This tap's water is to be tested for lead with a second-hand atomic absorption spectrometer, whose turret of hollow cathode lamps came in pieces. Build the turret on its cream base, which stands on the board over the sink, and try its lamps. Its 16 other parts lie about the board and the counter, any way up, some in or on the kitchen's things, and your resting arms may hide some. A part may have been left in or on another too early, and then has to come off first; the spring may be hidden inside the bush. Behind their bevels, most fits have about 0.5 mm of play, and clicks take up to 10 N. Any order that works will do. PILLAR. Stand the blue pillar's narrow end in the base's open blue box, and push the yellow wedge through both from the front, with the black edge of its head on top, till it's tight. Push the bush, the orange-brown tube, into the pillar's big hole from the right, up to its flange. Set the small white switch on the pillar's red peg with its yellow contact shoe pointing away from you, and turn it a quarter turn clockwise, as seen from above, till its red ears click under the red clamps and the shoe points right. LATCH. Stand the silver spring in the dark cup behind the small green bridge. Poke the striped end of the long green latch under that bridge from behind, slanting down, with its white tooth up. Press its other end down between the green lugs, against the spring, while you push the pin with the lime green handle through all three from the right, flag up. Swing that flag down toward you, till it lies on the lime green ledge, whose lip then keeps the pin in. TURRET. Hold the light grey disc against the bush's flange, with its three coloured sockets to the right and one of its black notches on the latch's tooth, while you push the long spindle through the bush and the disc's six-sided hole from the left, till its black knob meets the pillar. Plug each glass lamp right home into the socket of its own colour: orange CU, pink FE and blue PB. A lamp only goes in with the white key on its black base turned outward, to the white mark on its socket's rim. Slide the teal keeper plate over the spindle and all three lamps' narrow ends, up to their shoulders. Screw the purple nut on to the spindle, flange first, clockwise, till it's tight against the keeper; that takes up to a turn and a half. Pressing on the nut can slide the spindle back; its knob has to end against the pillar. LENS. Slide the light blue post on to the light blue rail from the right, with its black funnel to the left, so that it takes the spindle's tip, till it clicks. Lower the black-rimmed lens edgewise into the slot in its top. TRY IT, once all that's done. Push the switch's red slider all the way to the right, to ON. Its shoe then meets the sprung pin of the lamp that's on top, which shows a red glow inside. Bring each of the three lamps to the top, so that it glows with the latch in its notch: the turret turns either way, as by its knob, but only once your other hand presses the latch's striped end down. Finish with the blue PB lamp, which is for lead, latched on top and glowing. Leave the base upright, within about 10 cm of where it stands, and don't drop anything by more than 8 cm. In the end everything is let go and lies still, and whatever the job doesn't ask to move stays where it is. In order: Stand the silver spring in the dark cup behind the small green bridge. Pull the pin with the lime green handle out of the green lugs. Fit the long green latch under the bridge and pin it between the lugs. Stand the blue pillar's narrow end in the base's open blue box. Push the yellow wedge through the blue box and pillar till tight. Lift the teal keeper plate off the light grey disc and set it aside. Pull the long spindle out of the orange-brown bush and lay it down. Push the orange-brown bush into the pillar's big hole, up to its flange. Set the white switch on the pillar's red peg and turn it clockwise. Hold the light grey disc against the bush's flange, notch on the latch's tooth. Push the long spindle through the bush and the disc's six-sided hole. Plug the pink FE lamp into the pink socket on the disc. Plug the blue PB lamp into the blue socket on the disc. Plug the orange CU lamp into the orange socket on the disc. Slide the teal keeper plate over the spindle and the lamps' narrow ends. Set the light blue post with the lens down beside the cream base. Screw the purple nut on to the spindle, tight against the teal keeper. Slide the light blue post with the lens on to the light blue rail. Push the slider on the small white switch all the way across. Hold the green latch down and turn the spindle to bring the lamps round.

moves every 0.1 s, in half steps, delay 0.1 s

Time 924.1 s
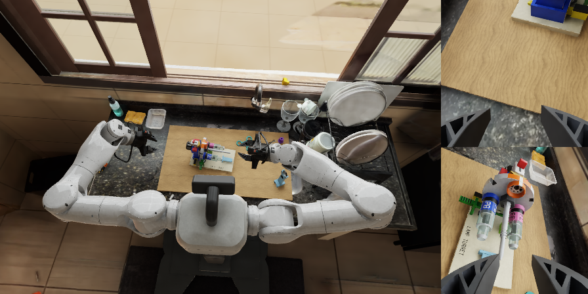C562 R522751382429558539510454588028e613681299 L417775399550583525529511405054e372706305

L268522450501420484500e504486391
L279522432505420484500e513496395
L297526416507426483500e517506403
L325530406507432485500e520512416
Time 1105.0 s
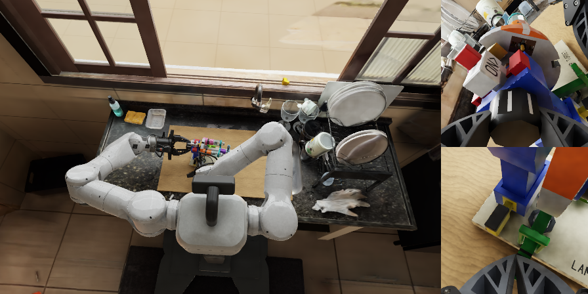C562 R476792375481581555595500533000e551696365 L465774398596528510487571431042e378715327

L498500502518500497490
L498500502518498497490
L498500502516498497490
L498500502516498497490
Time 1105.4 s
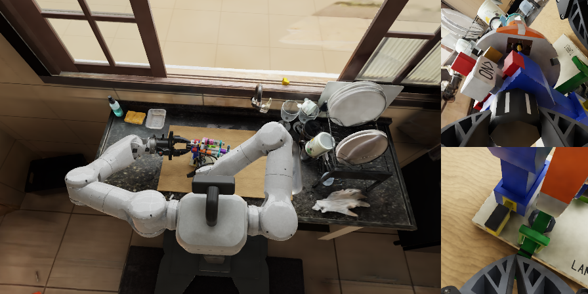C562 R476792375481581555595500533000e551696365 L465774397596524513488580441043e377716326

L498498502518498497490
L498498502518498497490
L498498500518500497490
L498498500518500495490
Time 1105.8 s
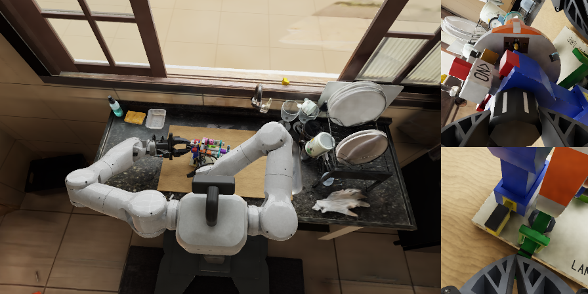C562 R476792375481581555595500533000e551696365 L465774398597520517490587452043e377718324

L498498502518500495490
L498498502518498497490
L498498502518498497490
L498498502518498497490
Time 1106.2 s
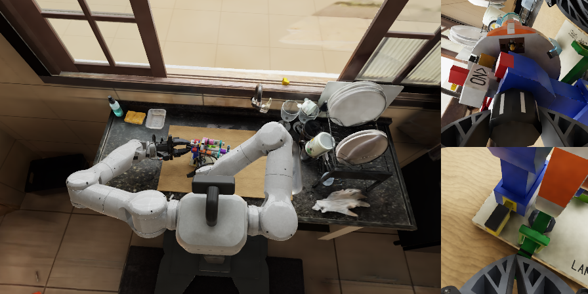C562 R476792375481581555595500533000e551696365 L465774398597515519493593464043e377719324

L498498502518500497490
L498498502520500497490
L498498504520498497490
L500498504518498497490
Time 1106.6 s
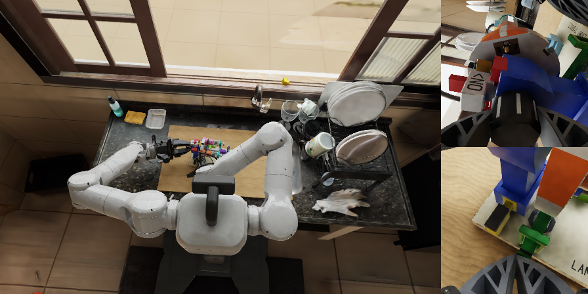C562 R476792375481581555595500533000e551696365 L465774397597510520495597477041e378721324

L500498504518498495490
L500498504520500495490
L498498504518500497490
L498498504518498497490
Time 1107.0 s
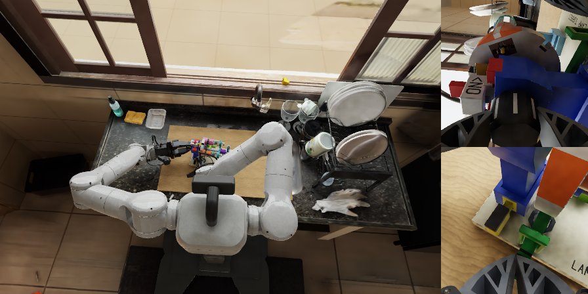C562 R476792375481581555595500533000e551696365 L465774397598504521498599490040e378723324

L500498504520498497490
L500498504520500497490
L498498504518500497490e505502514
L498496504518498497490e505502512
